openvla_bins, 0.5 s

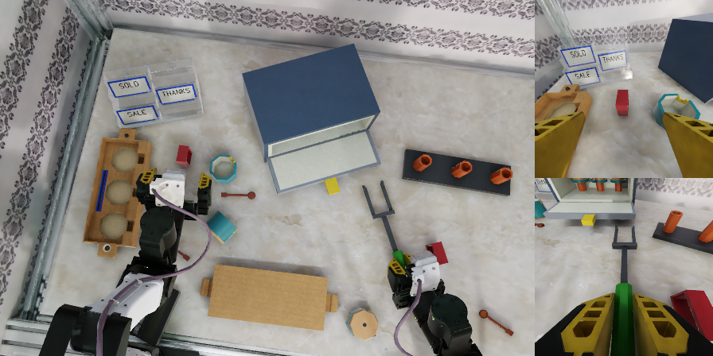R 281 176 891, -22 -66 72, 97 -25 6, 20. L -189 -4 896, 4 -81 59, 99 9 5, 93. Camera 946, 0 -24 -97

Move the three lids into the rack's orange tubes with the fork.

121 107 103 129 128 127 0 128 128 128 128 128 128 255
